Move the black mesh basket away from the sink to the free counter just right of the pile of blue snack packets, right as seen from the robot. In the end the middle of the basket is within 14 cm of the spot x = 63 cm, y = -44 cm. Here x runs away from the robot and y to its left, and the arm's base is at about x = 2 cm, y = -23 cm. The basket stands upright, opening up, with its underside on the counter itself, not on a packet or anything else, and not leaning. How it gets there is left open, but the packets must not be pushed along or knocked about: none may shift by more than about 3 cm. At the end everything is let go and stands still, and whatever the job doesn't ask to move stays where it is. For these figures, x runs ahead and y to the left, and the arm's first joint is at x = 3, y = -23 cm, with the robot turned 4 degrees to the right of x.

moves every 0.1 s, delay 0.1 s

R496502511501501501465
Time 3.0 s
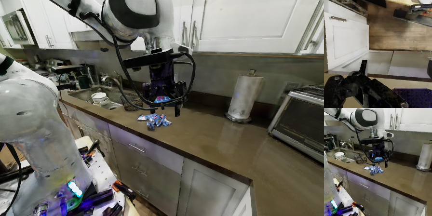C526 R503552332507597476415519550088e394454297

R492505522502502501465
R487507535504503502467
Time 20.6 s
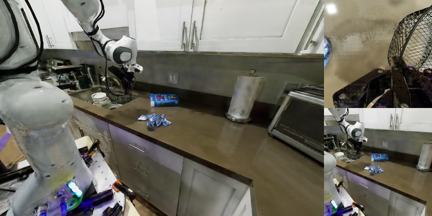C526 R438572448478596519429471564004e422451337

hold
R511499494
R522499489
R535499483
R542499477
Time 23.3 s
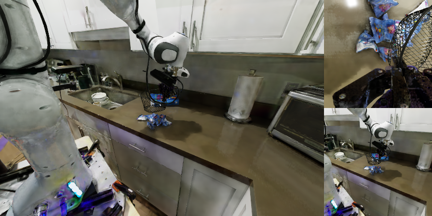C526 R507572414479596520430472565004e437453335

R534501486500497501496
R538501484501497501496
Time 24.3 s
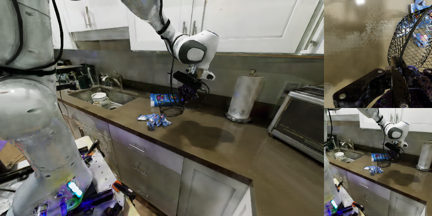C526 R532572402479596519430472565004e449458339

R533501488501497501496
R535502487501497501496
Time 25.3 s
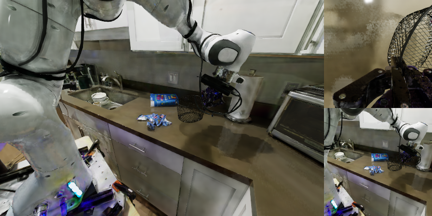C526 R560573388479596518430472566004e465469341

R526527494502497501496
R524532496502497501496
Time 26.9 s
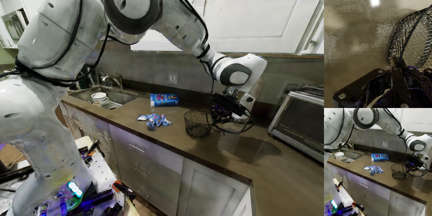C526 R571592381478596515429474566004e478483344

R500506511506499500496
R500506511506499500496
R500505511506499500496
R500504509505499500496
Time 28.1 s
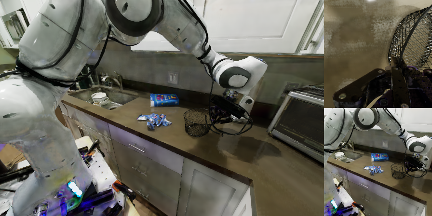C526 R571594384478595520428470563004e478483343

R500499500500500500540
R500498500500500500540
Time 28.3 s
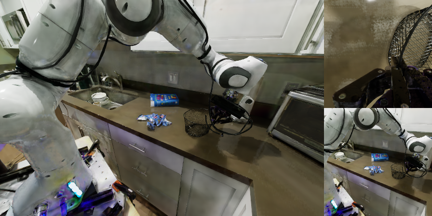C526 R571594384478595520428470563011e478483343

R500498499499500500534
R501495498499500500522
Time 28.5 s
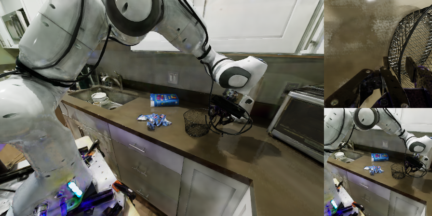C526 R571594384478595520428470563037e478483343

R501493498499500500509
R503484496
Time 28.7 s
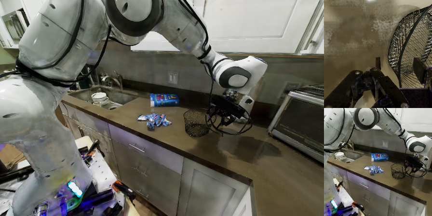C526 R571593384478595520428470563052e478483343

R504476494
R505464490
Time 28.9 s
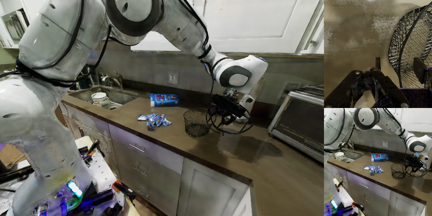C526 R572592385478596520428470563052e478483343

R506454487
R505451485
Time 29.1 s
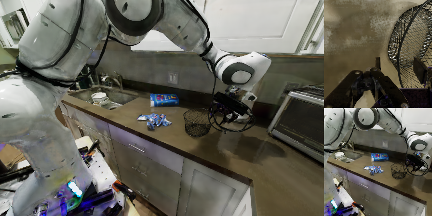C526 R574588384478595521428470563052e478483343

R504452484
R502461485497500501500
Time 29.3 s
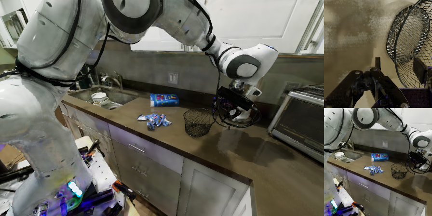C526 R575581384478595522428469562052e478482341

R501469486496500501500
R498481488496500501500
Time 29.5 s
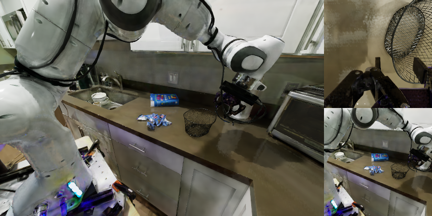C526 R577576383478595523428468562052e478481340

R497490489495501501500
R495495490495501501500
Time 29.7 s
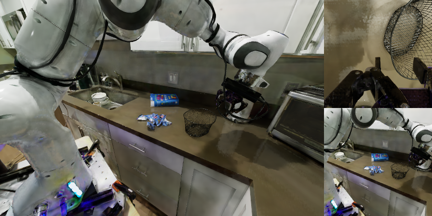C526 R577573382479595524428468561052e478481340

R495496490495501501500
R495496490495501501500
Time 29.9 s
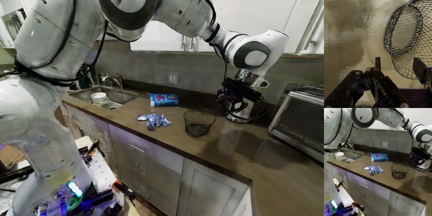C526 R577573382479595524428468561052e478481340

R495496490495501501500
R495496491495501501500
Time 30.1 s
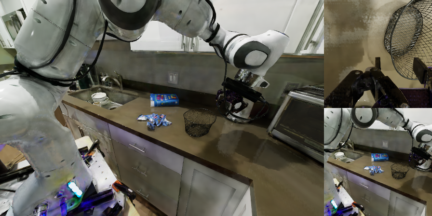C526 R577573382478595523428469562052e478481340

R496495494496501500500
R497496497
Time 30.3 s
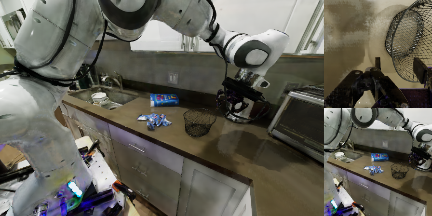C526 R577573380478595521428470562052e478481340

R497498499
R497500500
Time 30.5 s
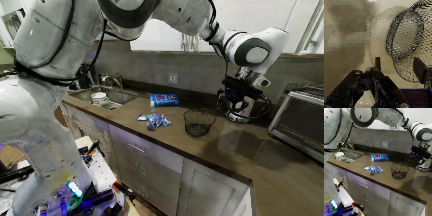C526 R577572380478596520428471563052e477480340

R497502500
R498503499
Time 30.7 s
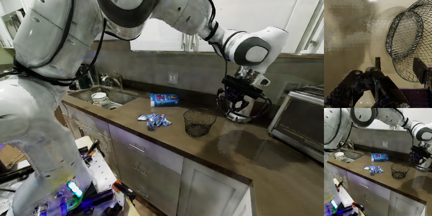C526 R576571380478596519428471563052e477480340

R499502499
hold
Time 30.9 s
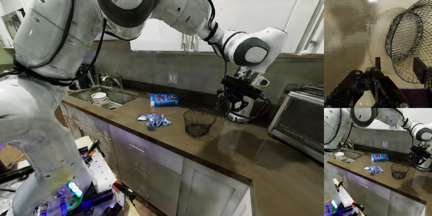C526 R576572380478596519428471563052e477480340

hold
hold
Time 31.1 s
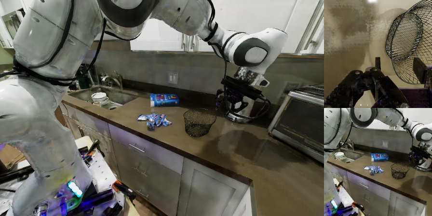C526 R576572380478596519429471564052e477480340

hold
hold
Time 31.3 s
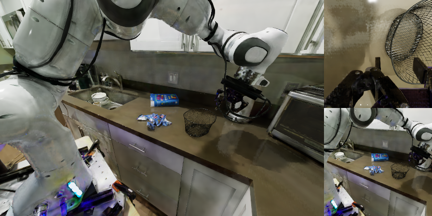C526 R576572380478596519429471564052e477480340

hold
hold
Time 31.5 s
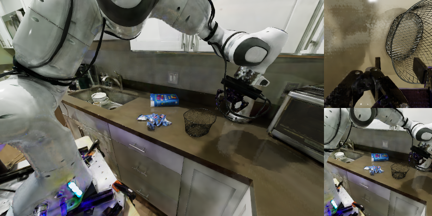C526 R576572380478596519428471564052e477479340

hold
hold
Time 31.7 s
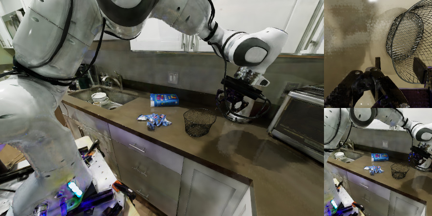C526 R576572380478596519428471564052e477479340

hold
hold
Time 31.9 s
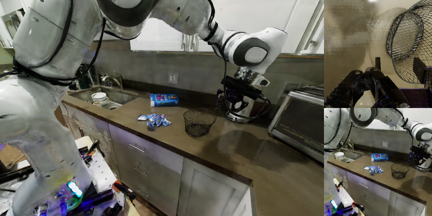C526 R576572380478596519428471564052e477479340

hold
hold
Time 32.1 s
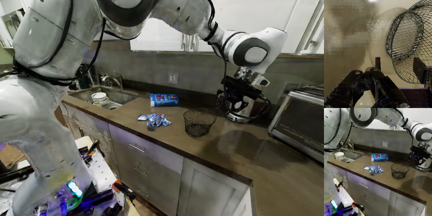C526 R576572380478596519428471564052e477479340

hold
hold
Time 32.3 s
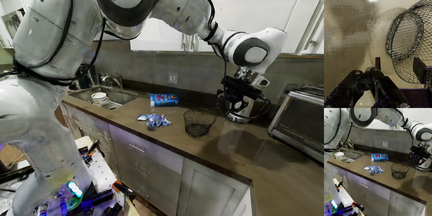C526 R576572380478596519428471564052e477479340

hold
hold
